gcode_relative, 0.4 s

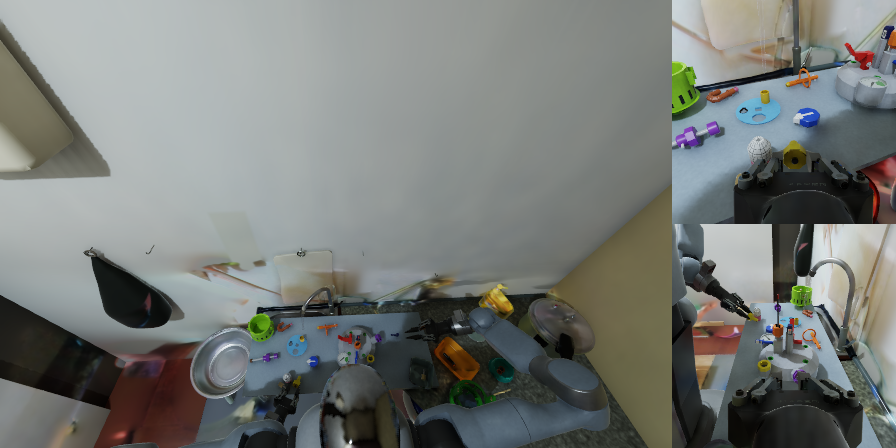R 361 -277 222, 5 86 -50, 100 -6 0, 20. L 239 198 71, 78 -31 -54, -38 -93 -2, 30. Camera -41 38 1313, 70 -3 -72, -5 -100 -1

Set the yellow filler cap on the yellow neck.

T1 G91 G1 X0.0 Y0.0 Z0.0 A0.0 B0.0 C0.0 S19.9
T2 G91 G1 X-3.8 Y-6.8 Z27.7 A5.8 B-9.7 C-12.3 S16.0
